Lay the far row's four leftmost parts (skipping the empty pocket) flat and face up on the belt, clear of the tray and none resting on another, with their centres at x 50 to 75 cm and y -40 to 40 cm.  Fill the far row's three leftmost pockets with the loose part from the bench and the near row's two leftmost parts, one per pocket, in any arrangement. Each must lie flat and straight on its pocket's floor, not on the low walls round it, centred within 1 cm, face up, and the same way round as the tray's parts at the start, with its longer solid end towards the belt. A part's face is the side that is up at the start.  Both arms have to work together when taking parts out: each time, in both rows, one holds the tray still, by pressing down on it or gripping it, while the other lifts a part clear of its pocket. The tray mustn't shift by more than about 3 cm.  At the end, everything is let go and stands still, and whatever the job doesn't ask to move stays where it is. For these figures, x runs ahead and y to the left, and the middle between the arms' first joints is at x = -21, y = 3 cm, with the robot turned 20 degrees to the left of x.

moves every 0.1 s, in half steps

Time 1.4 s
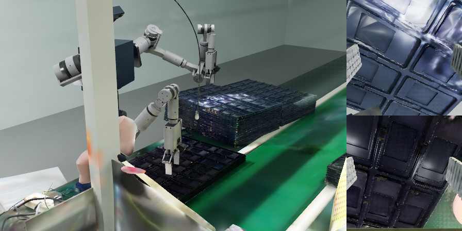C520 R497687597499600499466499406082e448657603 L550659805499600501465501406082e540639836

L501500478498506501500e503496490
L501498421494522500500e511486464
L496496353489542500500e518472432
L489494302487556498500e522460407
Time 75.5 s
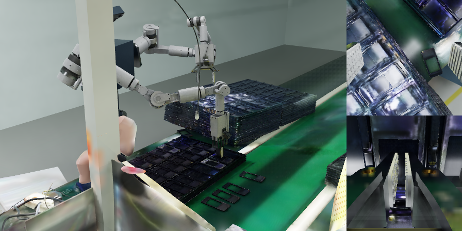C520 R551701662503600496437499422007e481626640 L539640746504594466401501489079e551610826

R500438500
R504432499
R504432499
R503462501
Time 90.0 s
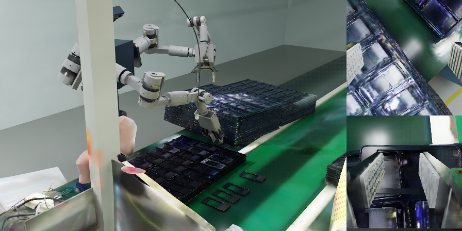C520 R552694685535585539574500433035e474611600 L539640746504594466401501489079e551610826

R515500476500498500512
R508500487500500500511
R506502487500500500511
R509500484500498500512
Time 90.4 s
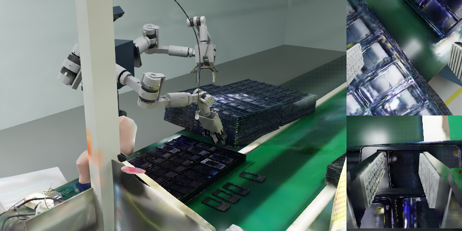C520 R553694682535585539575500434035e473611599 L539640746504594466401501489079e551610826

R511500483500498500512
R509500484500498500512
R507500485500498500511
R508500487500498500511
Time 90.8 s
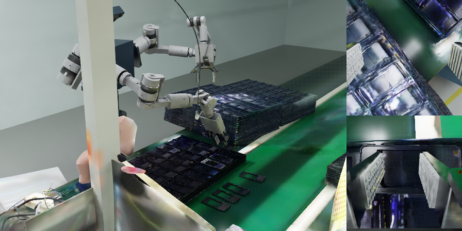C520 R556694678534585540576500435035e473612598 L539640746504594466401501489079e551610826

R507500489500500500512
R507500491500500500512
R506500492500498500511
R506500492500498500512
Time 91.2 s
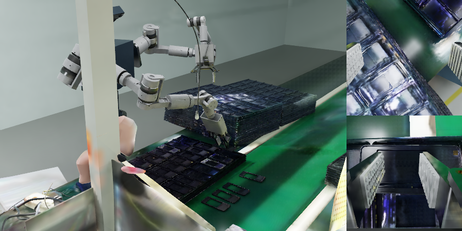C520 R557694676534585540577500436035e473612598 L539640746504594466401501489079e551610826

R504502492500500500512
R504500492500500500512
R502500493498498501511
R504500494500500500511
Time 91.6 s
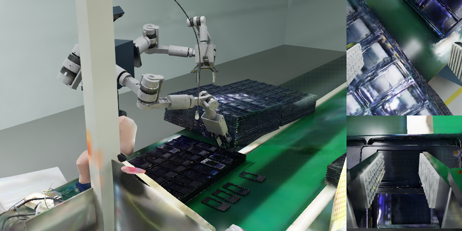C520 R557694675533585540577500436035e473612598 L539640746504594466401501489079e551610826

R503500497500500500512
R502502495500500500512
R503500497500500500511
R501500497500498500511
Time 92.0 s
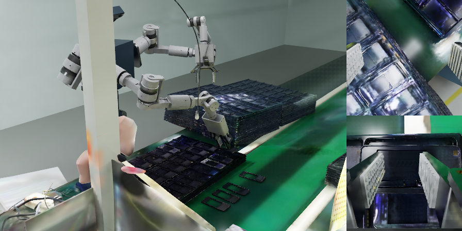C520 R558694674533585540577500436035e473612598 L539640746504594466401501489079e551610826

R502500495500498500512
R502500495500500500512
R503500497500500500512
R503500497500500500511
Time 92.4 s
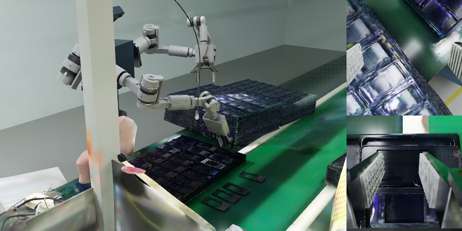C520 R559694673533585540577500437035e473612598 L539640746504594466401501489079e551610826

R502500495500500500512
R502500495500500500512
R502500495500500500511
R501502497500500500511
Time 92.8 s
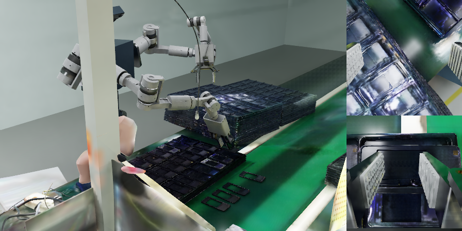C520 R559693673533585541578500437035e473612598 L539640746504594466401501489079e551610826

R500502500500500500512
R498500501500500500512
R500500500500500500511
R500500500500500500511
R498500501500500500512
R500500500500500500512
R500500500500500500511
R500500500500500500512
R503504503500498500512
R505508507500498500512
R505510509500500500511
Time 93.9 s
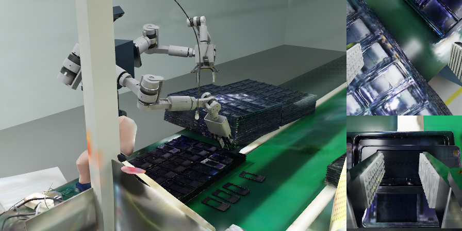C520 R560695672533585540577500437035e473613598 L539640746504594466401501489079e551610826

R503510509500500500511
R503508508500500500512
R503506508500498500512
R503506508500498500511
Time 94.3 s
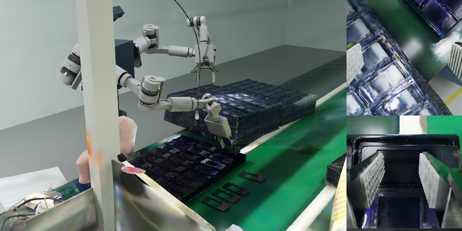C520 R561696673533585541578500437035e473614600 L539640746504594466401501489079e551610826

R504506505500500500511
R501506504500500500512
R501504504500500500512
R503504503500500500511
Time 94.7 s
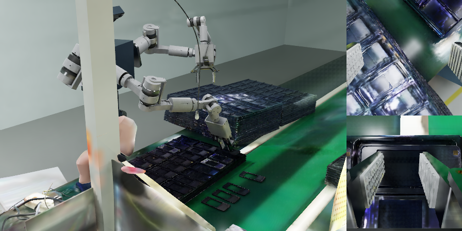C520 R561697675533585541578500437035e474615601 L539640746504594466401501489079e551610826

R501504504500500500511
R501504504500500500512
R501504504500500500512
R501504504500498500511
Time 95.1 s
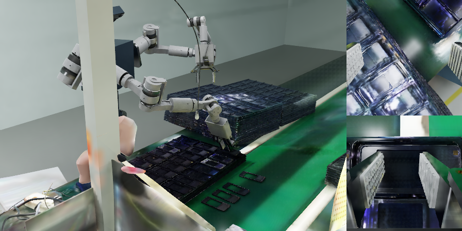C520 R562698675533585541578500438035e474615602 L539640746504594466401501489079e551610826

R501504504500498500512
R501504504500500500512
R501502504500500500511
R501502504500500500511
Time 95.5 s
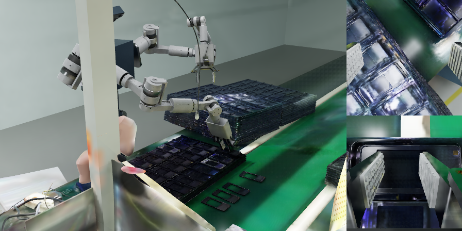C520 R562699676533585541578500438035e475616603 L539640746504594466401501489079e551610826

R501504504500500500512
R501504504500500500512
R501502502500500500512
R500500500500500500511
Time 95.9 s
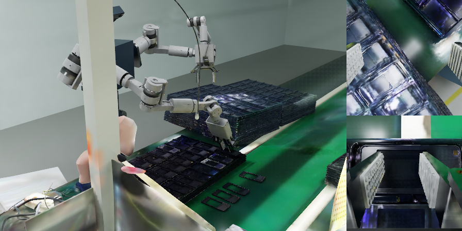C520 R562699676533585541578500438035e475616604 L539640746504594466401501489079e551610826

R500502500500500500511
R500500500500500500512
R502500499500500500512
R500500500500500500511
R500500500500500500511
R500500500500500500512
R500500500500500500512
R500500500500500500511
R500500500500500500511
R501504502500500500512
R499506503501500502512
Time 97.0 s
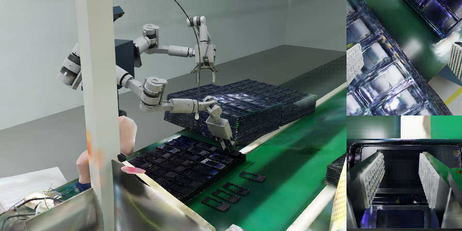C520 R563700676533585541578500438035e475616604 L539640746504594466401501489079e551610826

R497506503501500502511
R499504503500500500511
R499504503500500500512
R498504501500500500512
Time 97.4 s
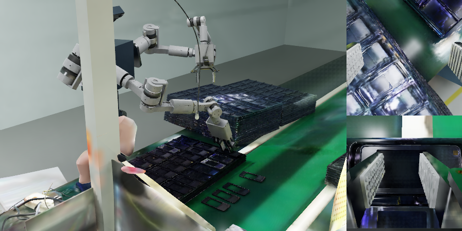C520 R562701677532585541578500438035e475617605 L539640746504594466401501489079e551610826

R498504501500500500511
R500504500500500500511
R499504498500500500512
R500504500500500500512
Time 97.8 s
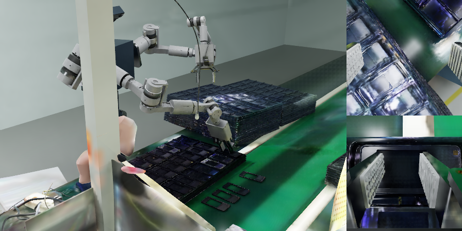C520 R562701677532585541578500438035e475617605 L539640746504594466401501489079e551610826

R500504500500500500511
R500504500500500500511
R500506500500500500511
R500504500500500500512
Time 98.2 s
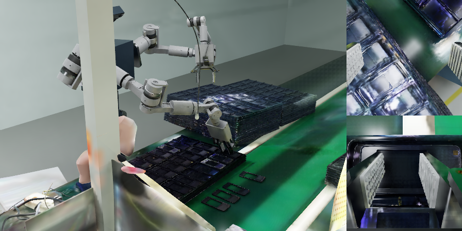C520 R562702677532585541578501437035e475618605 L539640746504594466401501489079e551610826

R500504500500500500512
R500504500500500500511
R500502500500500500511
R500500500500500500512
R500500500500500500512
R500502500500500500512
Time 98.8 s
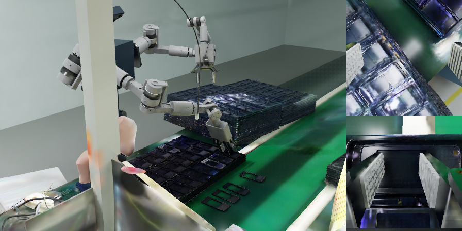C520 R562703677532585541578501437035e475618605 L539640746504594466401501489079e551610826

R500500500500500500496
hold
hold
hold
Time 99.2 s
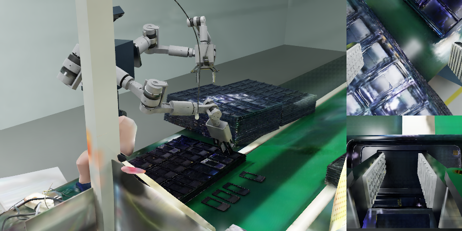C520 R562703677532585541578501437033e475618605 L539640746504594466401501489079e551610826

hold
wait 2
R500490500499498498483
R501476502499498498483
R493460492500500500490
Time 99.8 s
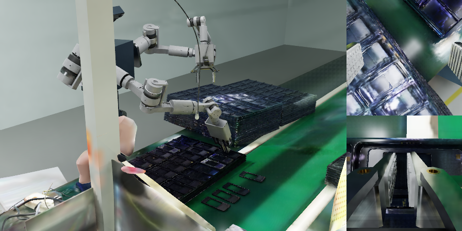C520 R561700678532585541579500439011e474617604 L539640746504594466401501489079e551610826

R485450482500500500505
R478444469499500498540
R473438461499500498540
R472438457500500500540
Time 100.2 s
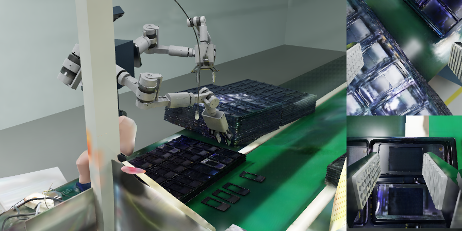C520 R557689673533585542579500438043e472610595 L539640746504594466401501489079e551610826

R473438459500500500537
R473438459499500498526
R471438461499500498515
R485466476498502501505
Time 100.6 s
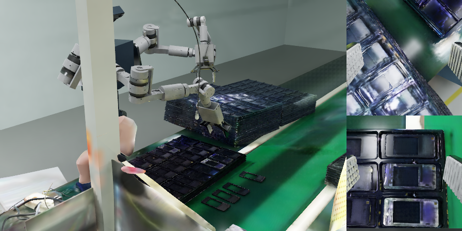C520 R550675663533585541579500438079e466602585 L539640746504594466401501489079e551610826

R499492492
hold
hold
hold
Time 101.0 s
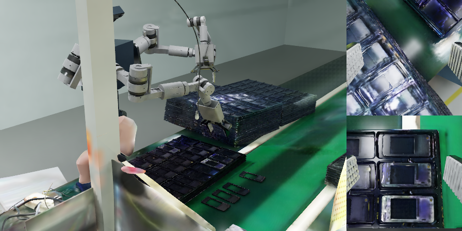C520 R551674663533585540578499438079e466600584 L539640746504594466401501489079e551610826

hold
hold
hold
hold
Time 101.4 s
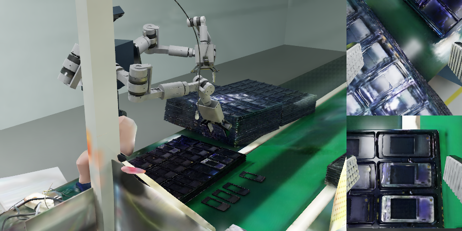C520 R551674663533585540578499438079e466600584 L539640746504594466401501489079e551610826

hold
hold
hold
hold
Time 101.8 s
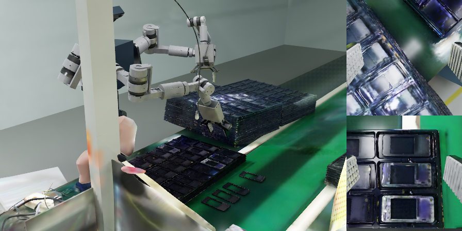C520 R551674663533585540578499438079e466600584 L539640746504594466401501489079e551610826

hold
hold
hold
hold
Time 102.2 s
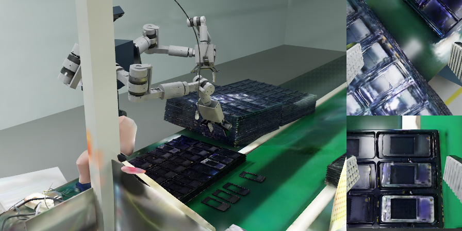C520 R551674663533585540578499438079e466600584 L539640746504594466401501489079e551610826

done
